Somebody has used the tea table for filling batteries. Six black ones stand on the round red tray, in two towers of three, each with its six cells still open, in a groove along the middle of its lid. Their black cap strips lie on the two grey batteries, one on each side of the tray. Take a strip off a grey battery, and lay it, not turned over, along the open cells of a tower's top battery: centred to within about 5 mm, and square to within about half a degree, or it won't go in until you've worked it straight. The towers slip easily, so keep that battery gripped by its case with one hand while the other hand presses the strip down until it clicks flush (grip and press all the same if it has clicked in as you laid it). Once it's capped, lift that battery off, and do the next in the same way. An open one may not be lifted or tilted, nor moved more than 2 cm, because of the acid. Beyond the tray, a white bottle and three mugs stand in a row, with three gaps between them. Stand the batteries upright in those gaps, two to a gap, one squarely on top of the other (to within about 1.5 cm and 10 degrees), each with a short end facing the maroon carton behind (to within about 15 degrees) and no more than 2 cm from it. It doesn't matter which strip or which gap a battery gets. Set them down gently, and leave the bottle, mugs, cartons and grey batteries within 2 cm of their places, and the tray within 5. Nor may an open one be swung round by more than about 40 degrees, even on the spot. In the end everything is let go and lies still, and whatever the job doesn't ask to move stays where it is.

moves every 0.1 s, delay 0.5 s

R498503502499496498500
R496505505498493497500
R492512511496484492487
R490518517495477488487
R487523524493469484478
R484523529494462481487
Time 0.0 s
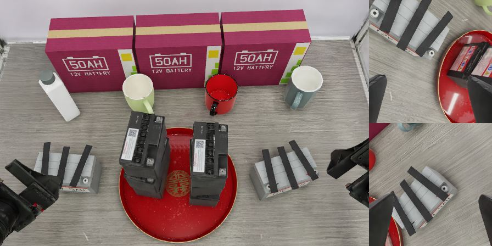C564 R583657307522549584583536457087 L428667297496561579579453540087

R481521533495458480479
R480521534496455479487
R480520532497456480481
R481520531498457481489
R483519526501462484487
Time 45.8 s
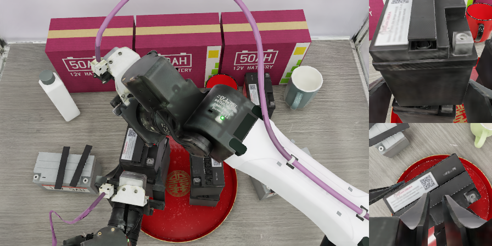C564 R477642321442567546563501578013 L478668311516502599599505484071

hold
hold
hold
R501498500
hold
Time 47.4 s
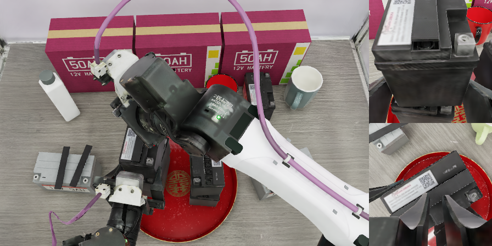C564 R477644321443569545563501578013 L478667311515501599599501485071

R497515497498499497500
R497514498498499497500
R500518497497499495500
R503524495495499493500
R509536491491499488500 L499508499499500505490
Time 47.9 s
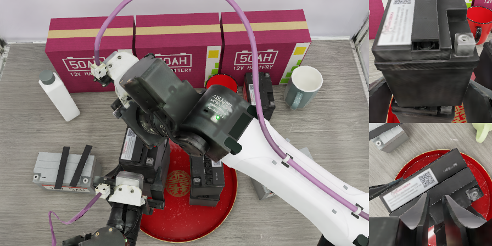C564 R477645320444570544563501578013 L478667311515501599599501485071

R514547487488499484500 L497516499498500508490
R526567479482499475500 L494525498496500513490
R540590469475499465500 L492534497495500517490
R557607458468499454500 L488543496493500522490
R573623447461499445500 L484553495492500528490
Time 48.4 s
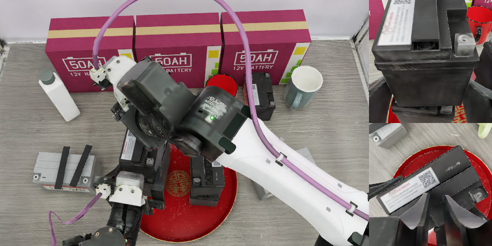C564 R477649320446573542563501578013 L478667311516501599599502484071

R584627440457499439500 L481559494490500531490
R597631431452499433500 L479565493489500534490
R597630431453499433500 L479563493490500534490
R596629431453499433500 L479563493490500533490
R596630431453499433500 L479563493490500533490
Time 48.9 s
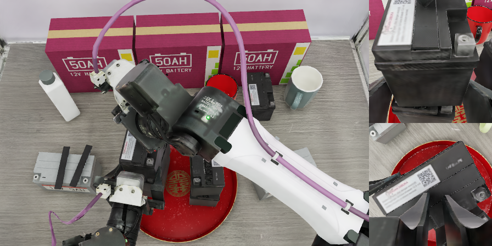C564 R478650320448574542563501578013 L478667311516501599599502484071

R596630431453499433500 L479563493490500533490
R615638418445499422500 L474573491488500539490
R635647405436499410500 L469582490486500544490
R635647405436499410500 L469581490486500544490
R635647405436499410500 L469581490486500544490
R635647405436499410500 L469581490486500544490
R635647405436499410500 L469581490486500544490
R635647405436499410500 L469581490486500544490
R635647405436499410500 L469580490486500544490
R635647405436499410500 L469580490486500544490
R635647405436499410500 L469580490486500544490
R635647405436499410500 L469581490486500544490
R635647405436499410500 L469581490486500544490
R635647405436499410500 L469581490486500544490
R635647405436499410500 L469580490486500544490
R635647405436499410500 L469580490486500544490
R500500500500500500500 L500500500500500500490
hold
R501504499 L500502500
R502513499498500497500 L499504500
R503514498497500496500 L499504500
R498495502502500502500 L499504500
R493477506506500508500 L500504500
R490460508510500514500 L500500500
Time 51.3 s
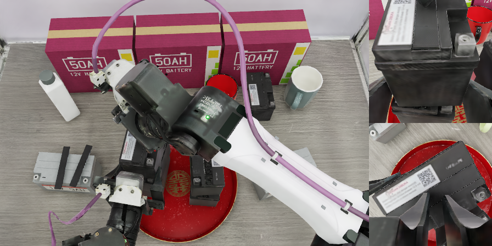C564 R478650320448574541563501578013 L478667311516501599599502484071

R487443510514500519500 L499497500
R489442509514500519500 L500497500499500502517
R493444506513500517500 L500497500500500502517
R503458503509502513500 L500497500500499502515
R512473502507504509500 L500501500499498504500
R531492500504508506500 L500501503494498505500
R546507498502511503500 L500499506490498506500
R562517500501515503506 L500497510482499508500
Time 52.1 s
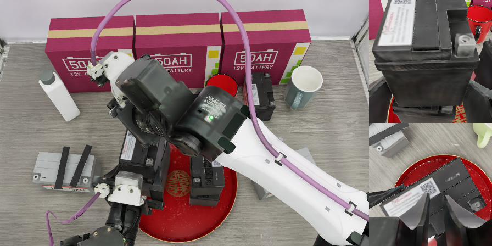C564 R474643322441566546562502578013 L478666311517501598598501483085

R570517505502519504506 L498501512476499511500
R573520507503520504508 L498509512470501515500
R572522506503521503500 L497517510466502517500
R570524506503520503506 L496527507463503519500
R571528505502520502500 L495529505463503519500
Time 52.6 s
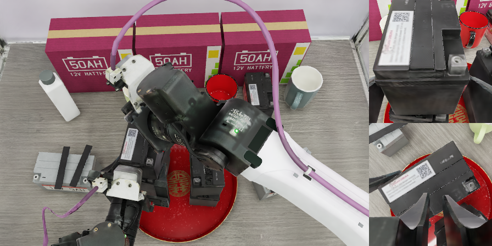C564 R485646318443566549567502575013 L479661313517504598599496483086

R572530505502520501505 L495528499468503517500
R572531504502520500500 L494525495474502514500
R571532503502519500505 L492525491481502512500
R571534502501519499500 L492522491487501510500
R569535502501517499506 L493519493492500508500
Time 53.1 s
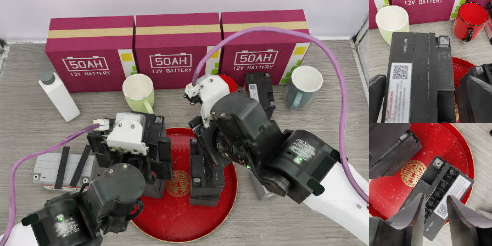C564 R515659318457568559582503557024 L481653321517534592599496484086

R565535501501515499500 L493514496495499507500
R552535501501510499500 L494510499497498506500
R539534502502506499500 L494509500497498506500
R520527504503501499500 L495507500498498505500
R508521505504498500500 L495504501499498504500
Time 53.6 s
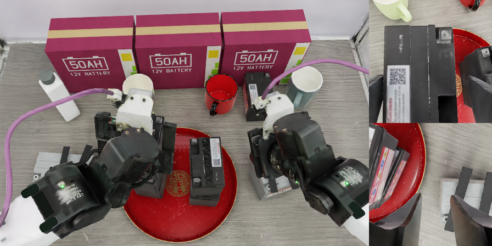C564 R545674318477571566595502532030 L481657320517553583598499481086

R500509507505497500500 L496500501501498502468
R499502507505497501500 L497498502501498501468
R500498507505498500500 L498498502502499500476
R500499505504499500500 L501497501501500499484
R501500503503499500500 L501497501501500499484
